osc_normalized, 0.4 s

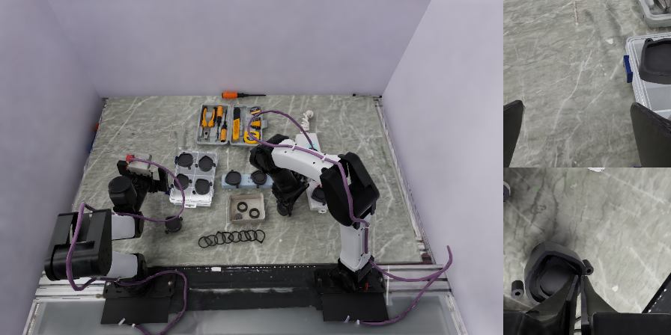R 217 -140 58, -12 -44 -89, -84 -44 33, 3. L 344 301 89, 97 -14 -18, -16 -98 -7, 88. Camera -185 -1 953, 52 -2 -85, -2 -100 1

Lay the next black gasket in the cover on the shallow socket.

[-0.002, -0.005, 0.001, 0.000, 0.000, 0.000, 1.00, 0.000, 0.000, 0.000, 0.000, 0.000, 0.000, -1.00]
